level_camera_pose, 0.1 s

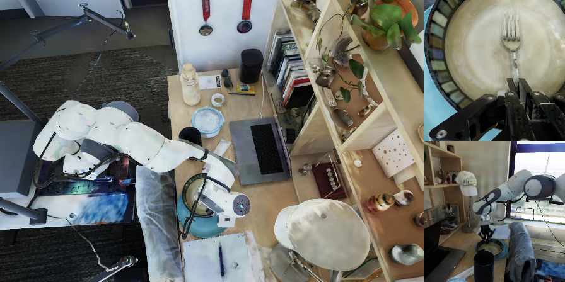R 1 1208 313, -28 92 27, 71 1 70, 10. Camera 1273, 0 89 46, 100 0 0
R500802328472592527571501570010

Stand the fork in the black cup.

R501803328473593527570500572000
